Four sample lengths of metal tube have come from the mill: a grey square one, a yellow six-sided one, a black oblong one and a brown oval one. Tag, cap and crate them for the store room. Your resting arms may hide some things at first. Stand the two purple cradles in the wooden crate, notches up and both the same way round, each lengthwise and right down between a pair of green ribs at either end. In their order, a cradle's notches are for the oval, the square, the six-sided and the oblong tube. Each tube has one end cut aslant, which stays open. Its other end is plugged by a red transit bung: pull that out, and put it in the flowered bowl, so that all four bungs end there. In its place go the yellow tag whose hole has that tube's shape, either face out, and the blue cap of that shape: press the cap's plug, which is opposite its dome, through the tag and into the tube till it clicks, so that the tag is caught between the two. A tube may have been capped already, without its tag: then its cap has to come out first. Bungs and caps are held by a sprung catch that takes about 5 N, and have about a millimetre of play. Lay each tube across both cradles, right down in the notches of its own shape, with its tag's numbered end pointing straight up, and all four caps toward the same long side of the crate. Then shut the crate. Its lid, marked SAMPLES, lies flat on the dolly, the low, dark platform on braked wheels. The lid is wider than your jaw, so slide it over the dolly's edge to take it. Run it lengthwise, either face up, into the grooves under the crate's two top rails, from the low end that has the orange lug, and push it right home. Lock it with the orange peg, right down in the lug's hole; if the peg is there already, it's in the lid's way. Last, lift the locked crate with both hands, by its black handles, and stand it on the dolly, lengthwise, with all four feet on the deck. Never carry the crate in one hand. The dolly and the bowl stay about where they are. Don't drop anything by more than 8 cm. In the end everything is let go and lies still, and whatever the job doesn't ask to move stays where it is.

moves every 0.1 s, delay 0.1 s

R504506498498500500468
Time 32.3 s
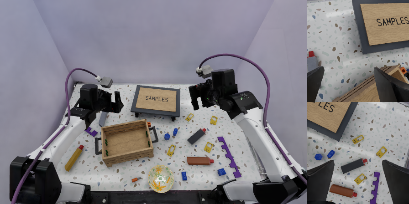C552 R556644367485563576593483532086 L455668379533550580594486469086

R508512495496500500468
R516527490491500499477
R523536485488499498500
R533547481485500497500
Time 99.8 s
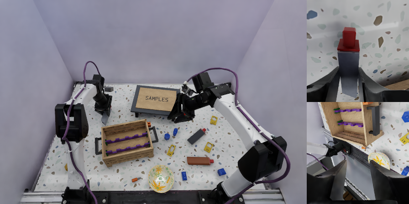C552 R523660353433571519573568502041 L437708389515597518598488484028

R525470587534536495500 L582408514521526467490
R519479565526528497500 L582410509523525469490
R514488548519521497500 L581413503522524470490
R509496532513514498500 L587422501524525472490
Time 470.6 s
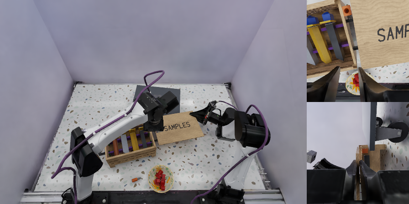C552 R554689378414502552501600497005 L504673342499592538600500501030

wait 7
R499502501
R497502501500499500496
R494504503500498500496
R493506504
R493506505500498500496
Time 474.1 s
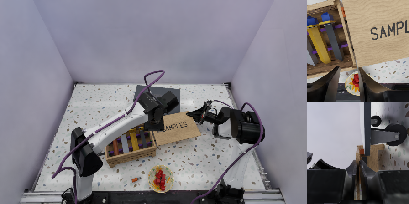C552 R550692380412502548500600496005 L504673342499592539600500502030

R492501502501498500496
R492502502502498500496
R494503502
R495503501
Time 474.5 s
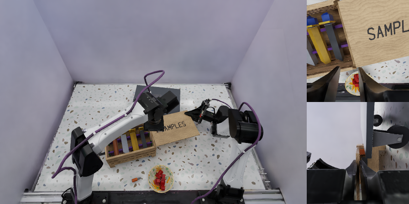C552 R547692381411501545500600498005 L504673342499592539600500502030

R496502500
R497502500
R497503500
R498503500
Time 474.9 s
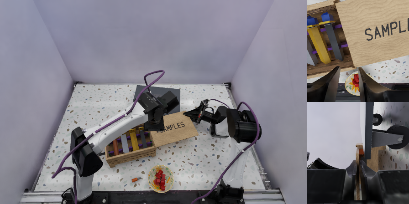C552 R546693381410501545500600499005 L504673342499592539600500502030

R499503500
R499502500
R500502500
R500502500
R500502500
R500502500
R500502500
R500502500
R500502500
R500502500
R500502500
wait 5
R501501500501500500496
R502500499502501500496
R503499499503502500496
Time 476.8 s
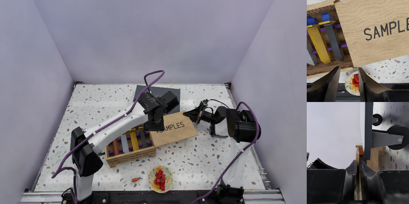C552 R546693381411501545500600499005 L504673342499592539600500501030

R504499498503502500496
R504500498503502500496
R505500498502502500496
R503500498
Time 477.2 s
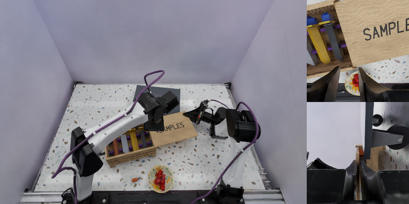C552 R546693380411500546500600500005 L504673342499592539600500501030

R502499498
R500499499
R498498499
R495498499502501499496
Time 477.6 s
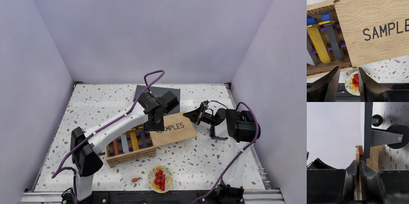C552 R546693380412499547499600500005 L504673342499592539600500501030

R492498498
R490497498
R489496497503500498496
R491495497503500498496
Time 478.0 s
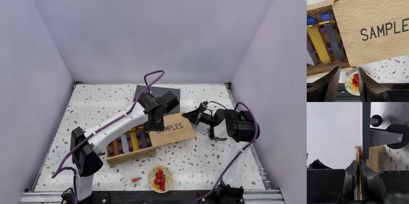C552 R544694379412500548499600499005 L504673342499592539600500501030

R492495496503499498496
R492493496504499498496
R493493496504499498496
R493492496504498498496
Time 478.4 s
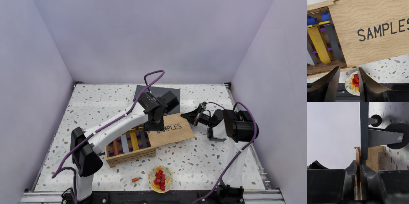C552 R542695379413500548499600498005 L504673342499592539600500501030

R494492497504498498496
R495493497504498498496
R496493497504498498496
R496493497504498498496
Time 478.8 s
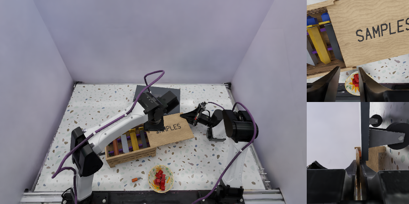C552 R542695379413500549499600498005 L504673342499592539600500501030

R497493497504498498496
R497493497504498499496
R498495497503498499496
R499497497503499499496
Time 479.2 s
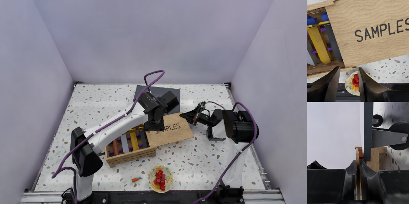C552 R541694379412501548500600499005 L504673342499592539600500501030

R500497497
R500497498
R500498499
hold
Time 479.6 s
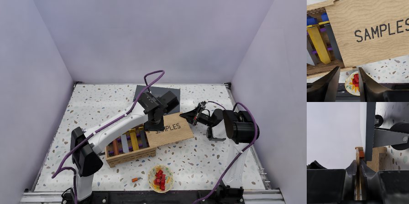C552 R541693379413501549501600500005 L504673342499592539600500501030

hold
R498499499
R496499499
R492499499501500499496
R488499498
R483500497500502499496
R480501497
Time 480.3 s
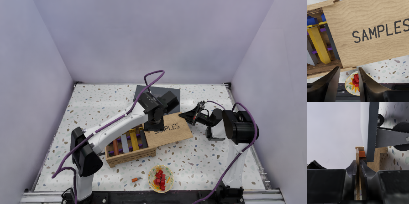C552 R539693378412501548501600501005 L504673342499592539600500501030

R480501496
R482501497
R486501497499502499496
R491501499
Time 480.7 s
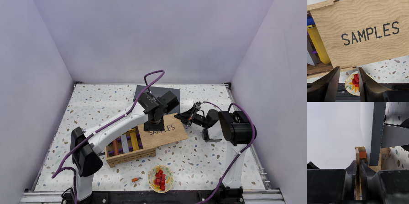C552 R532692376413501548502600501005 L504673342499592539600500501030

R492501499
R493502499
R492502498499501499496
R493502498
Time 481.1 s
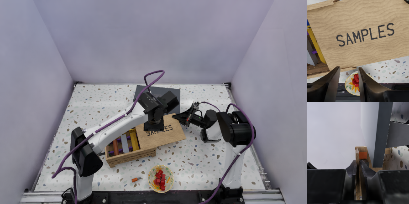C552 R530692375413502549503600501005 L504673342499592539600500501030

R493502498
R493502498499500499496
R495503498
R497503499
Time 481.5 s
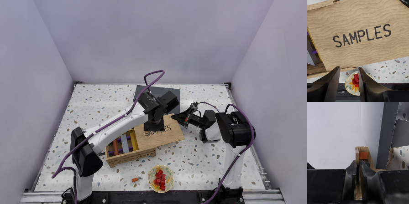C552 R528692375413502549503600501005 L504673342499592539600500501030

R498503499
R499503499
R499503499
R499503499
R499503499
R499503499
R499503499
R499504499
R499504499
R500503499
R500503500
R500503500
R500503500
R500503500
R500502500
R500502500
R500502500
R500502500
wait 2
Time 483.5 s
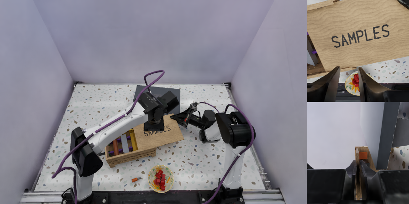C552 R527692375413503549504600501005 L504673342499592539600500501030

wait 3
R500501500500500500526
R500501500500500500526
R500500500498500501522
R501507502490501502500
R501509503488502503500
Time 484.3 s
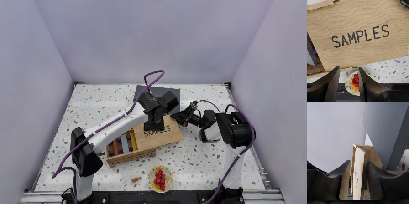C552 R527690374412499547506599512028 L504673342499592539600500501030

R501509503487502503500
R501508503487502504500
R504508501487502503500 L492498504500499500500
R507507499487502503500 L483496508501497501500
R514507495487501503500 L463490516503494502500
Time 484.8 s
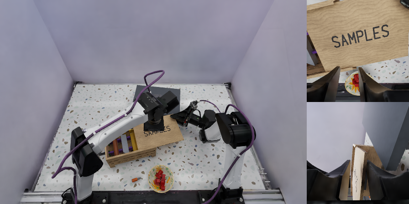C552 R527690374412500547506599513028 L504673343499592539600500502030

R521507491487501503500 L445484522505492503500
R528502491491503502500 L425476526506489503500
R533493494498506500500 L414467529509487503500
R534473505513510495471 L417467527509486502500
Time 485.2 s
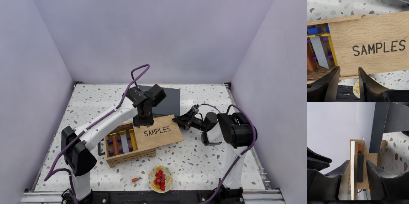C552 R531695370412505546508600505029 L489671350494592539599502513030

R533457512524512490471 L423473523508486503500
R533444521533517483482 L444483514506489503500
R537441529539523479494 L459491508503492503500
R540422535548527476494 L476495502502497503500
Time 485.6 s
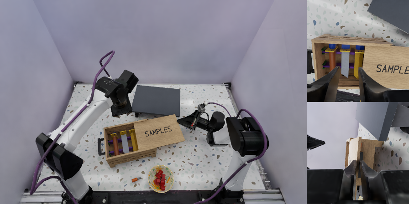C552 R536690368414508550518597516007 L467663358487589544595499530030

R544406538555530475493 L486496499502499503500
R545418542546533473492 L491496497
R544435544535536473491 L492496497
R538474542515536469491 L492496497
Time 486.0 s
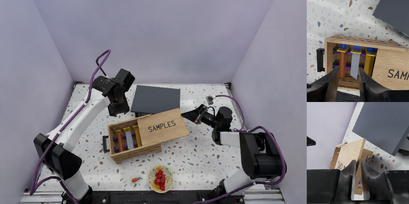C552 R542678371424510564544580540009 L465662359486589543595500532030

R531502539500535466492 L492496497
R524519526492530461494 L493496497
R516542506481523458500 L495497499
R515554485476516456500 L498499500
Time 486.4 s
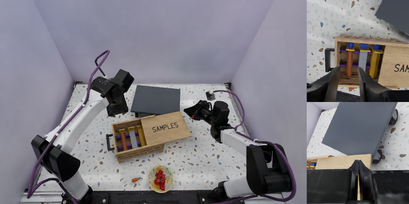C552 R545681378448531580578556530000 L463662358485588545595501531030

R500500500500500500500 L500500500
R500500500500500500500 L500500500
R502499501500501506500
R501498503499504502500
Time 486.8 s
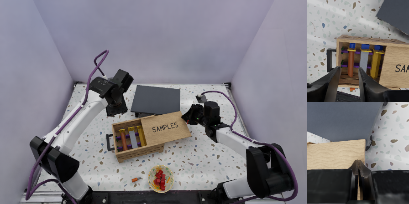C552 R543689375454546576587541528000 L462661358484588545595501531030

R501498503498505504500
R502498503497506505500
R502498503496506505500
R502498503496506505500
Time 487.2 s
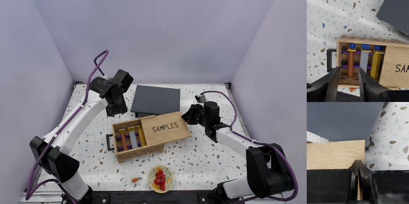C552 R543689375454546576587539530000 L462661358484588545595501531030

R502498503496506505500
R501498502497506505500
R501498502498505505500
R501498502498503504500
R501498502
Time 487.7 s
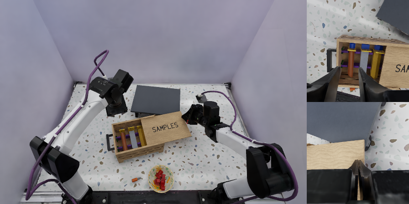C552 R544689375455547576587542525000 L462661358484588545595501531030

R501498502
R501498502
R501498502
R505501500499500497500
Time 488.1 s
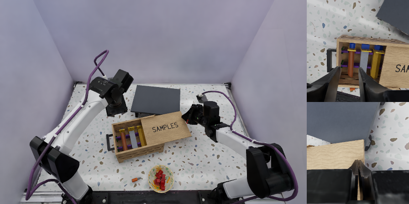C552 R544689375456547576587544523000 L462661358484588545595501531030

R509504498498500494500
R515507494494499487500
R522511491492499482500
R521511491493499483500
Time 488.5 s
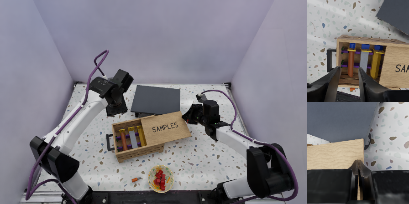C552 R544689375457551574588541523000 L462661358484588545595501531030

R525511491494500480500
R526510491494500479500
R525508491494500479500
R521505494495500479500
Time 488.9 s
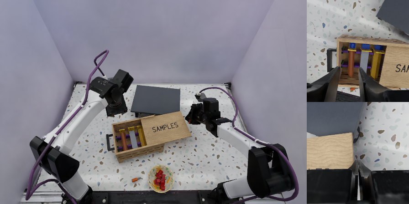C552 R549692373465563570594529520000 L462661357484588545595501531030

R517499500498500479500
R511499503500499482500
R503501501501497484500
R501501501501497488500
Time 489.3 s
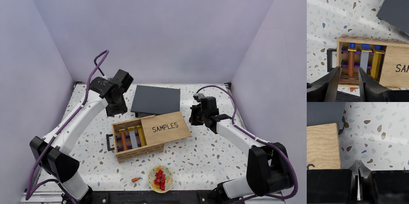C552 R554695371478572565597514518000 L462661357484588545595502531030

R499498503502497491500
R498495506504497493500
R498492508505497495500
R498490508505497497500
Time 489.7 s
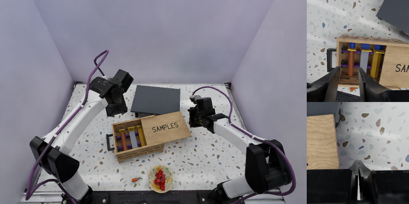C552 R554698369482576562598507520000 L462661357484588545595501531030

R499489508505498498500
R499489509506498498500
R499489509506499499500
R498490508505499499500
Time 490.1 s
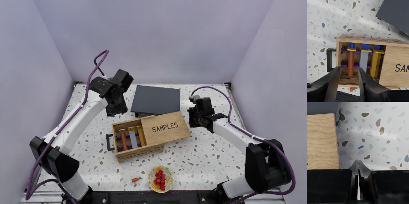C552 R554698369483577562598505521000 L462661357484588545595501531030

R497490508505499500500
R497491507505499500500
R498494504503500501500
R500496502
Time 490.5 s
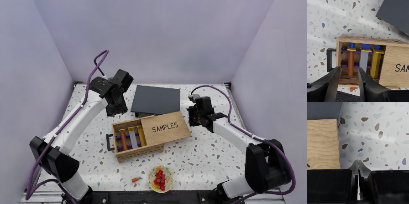C552 R553696371483575564598504522000 L462661357484588545595501531030

R500498500
hold
hold
hold
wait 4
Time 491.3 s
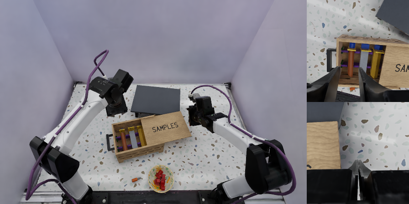C552 R553695371483574565597503522000 L462661357484588545595501531030

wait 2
R498501499
R496501499
R491501497500502500500
R486501496
R480501495
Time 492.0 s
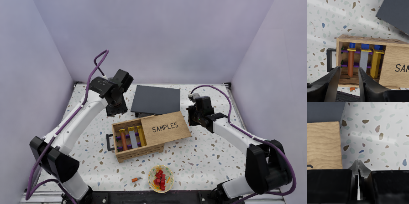C552 R552695371483574565598504522000 L462661357484588545595501531030

R477501495500503499500
R475501494500503499500
R469501493
R466504491
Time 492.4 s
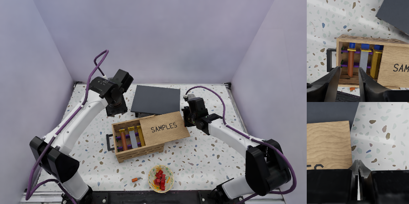C552 R545694369484573567598502521000 L462661357484588545595501531030

R468506491498501500500
R472509491497501498500
R473510490496501498500
R482511492496501498500
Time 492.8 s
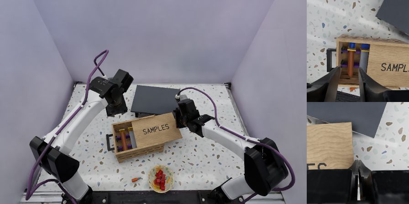C552 R535692367482571568597503523000 L462661357484588545595501531030

R485510492496501498500
R489511493496501497500
R488510493496501497500
R490511493496500497500
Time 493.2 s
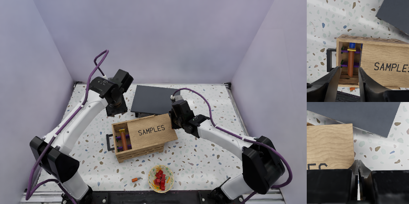C552 R529692366481571568597503523000 L462661357484588545595501531030

R493511494496500497500
R494511494496500497500
R493510494496500497500
R493510494496500497500
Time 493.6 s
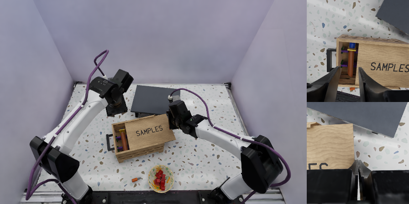C552 R526691365481571568597504523000 L462661357484588545595501531030

R493510495496500497500
R494510495496500497500
R496511496496500497500
R498512496496500497500
